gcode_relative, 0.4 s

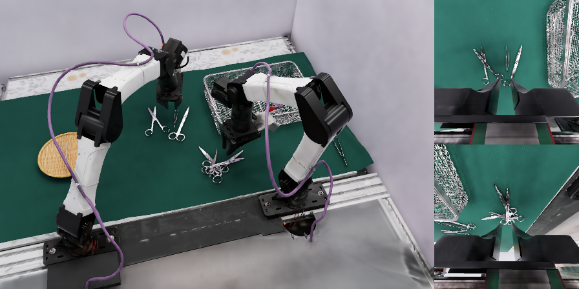R 183 -153 76, -1 -1 -100, -99 -15 1, 23. L 396 -13 87, 40 -10 -91, -26 -97 0, 27. Camera -510 49 1008, 60 -14 -78, -23 -97 0

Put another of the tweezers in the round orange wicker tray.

T1 G91 G1 X-1.0 Y5.3 Z-22.7 A0.0 B0.4 C1.1 S16.0
T2 G91 G1 X4.2 Y-3.7 Z-24.4 A0.1 B-0.2 C-0.5 S25.7
